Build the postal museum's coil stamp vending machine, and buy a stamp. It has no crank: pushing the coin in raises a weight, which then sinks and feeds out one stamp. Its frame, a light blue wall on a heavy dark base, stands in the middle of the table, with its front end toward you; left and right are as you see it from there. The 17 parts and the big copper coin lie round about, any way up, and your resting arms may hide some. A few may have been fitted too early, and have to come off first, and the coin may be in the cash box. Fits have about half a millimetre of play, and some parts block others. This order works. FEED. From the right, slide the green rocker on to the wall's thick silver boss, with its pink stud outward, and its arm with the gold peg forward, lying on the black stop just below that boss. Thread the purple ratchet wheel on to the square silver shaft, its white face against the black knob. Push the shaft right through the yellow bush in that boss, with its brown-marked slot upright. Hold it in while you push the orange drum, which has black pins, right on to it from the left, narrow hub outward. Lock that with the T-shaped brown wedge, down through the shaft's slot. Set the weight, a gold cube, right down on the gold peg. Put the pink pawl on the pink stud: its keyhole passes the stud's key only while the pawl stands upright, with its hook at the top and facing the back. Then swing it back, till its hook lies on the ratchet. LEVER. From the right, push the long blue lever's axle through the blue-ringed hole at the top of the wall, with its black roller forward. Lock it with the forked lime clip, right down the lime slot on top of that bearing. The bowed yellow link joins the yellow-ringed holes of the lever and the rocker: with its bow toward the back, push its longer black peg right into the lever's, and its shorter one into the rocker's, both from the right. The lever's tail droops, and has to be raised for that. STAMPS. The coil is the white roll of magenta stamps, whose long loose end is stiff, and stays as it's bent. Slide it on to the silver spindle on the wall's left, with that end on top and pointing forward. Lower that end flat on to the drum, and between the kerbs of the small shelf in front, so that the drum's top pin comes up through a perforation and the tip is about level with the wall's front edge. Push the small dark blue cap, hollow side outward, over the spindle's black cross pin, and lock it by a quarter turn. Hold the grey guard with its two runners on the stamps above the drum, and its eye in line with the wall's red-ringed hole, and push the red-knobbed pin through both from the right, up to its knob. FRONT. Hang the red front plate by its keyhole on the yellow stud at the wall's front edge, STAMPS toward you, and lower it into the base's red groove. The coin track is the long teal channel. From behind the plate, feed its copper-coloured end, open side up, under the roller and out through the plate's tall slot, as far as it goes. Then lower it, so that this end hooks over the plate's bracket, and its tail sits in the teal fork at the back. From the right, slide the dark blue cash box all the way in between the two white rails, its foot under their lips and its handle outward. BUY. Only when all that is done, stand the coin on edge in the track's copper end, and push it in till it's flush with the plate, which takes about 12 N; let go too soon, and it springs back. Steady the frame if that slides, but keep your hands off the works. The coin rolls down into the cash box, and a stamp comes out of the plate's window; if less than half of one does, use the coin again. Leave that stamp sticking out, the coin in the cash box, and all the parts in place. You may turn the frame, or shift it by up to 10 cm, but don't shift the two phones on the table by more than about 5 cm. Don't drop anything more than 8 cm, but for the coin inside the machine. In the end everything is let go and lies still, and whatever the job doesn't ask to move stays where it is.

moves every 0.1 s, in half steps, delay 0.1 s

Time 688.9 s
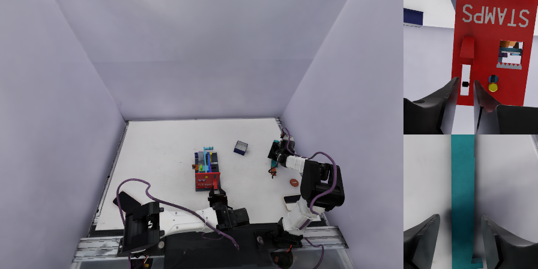C552 R614716378526569567593500464051 L517687316498568573400503494021

R504518499
R502512498
hold
hold
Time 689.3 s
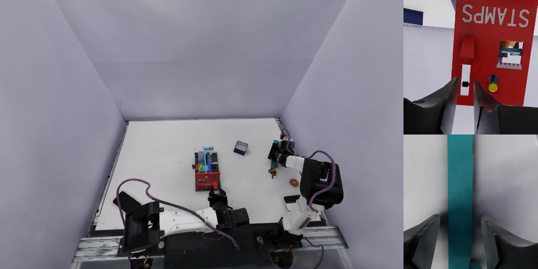C552 R614718378525571566593500464051 L517687316498568573400503494021

hold
R500500500500500500464
R500500500500502502465
R498500500500502502474
